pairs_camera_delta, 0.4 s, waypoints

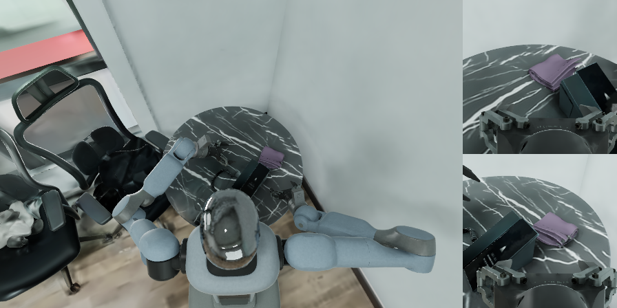R 240 147 1315, -18 -35 92, 97 -23 11, 103. L 7 -2 1399, 73 8 68, 32 83 -45, 103. Camera 1377, -1 -47 -88

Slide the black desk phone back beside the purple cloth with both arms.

done
